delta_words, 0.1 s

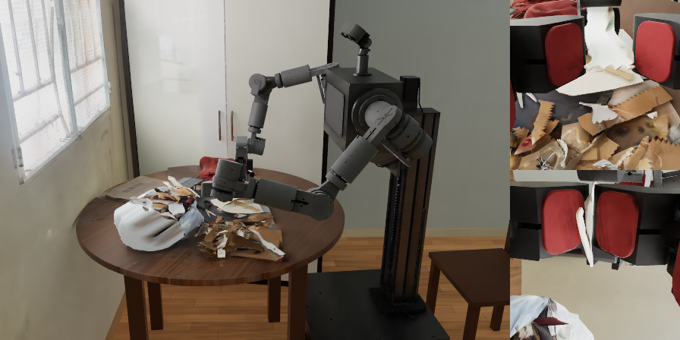R -54 694 1794, 0 0 -100, 0 -100 0, 2. L -60 692 1741, 7 31 95, 100 4 -9, 11. Camera 880, 0 34 94, 100 0 0

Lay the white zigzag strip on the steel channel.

R left 5 up 1 away 1 cw 1 close 1 L down 1 away 2 tipaway 0 close 11
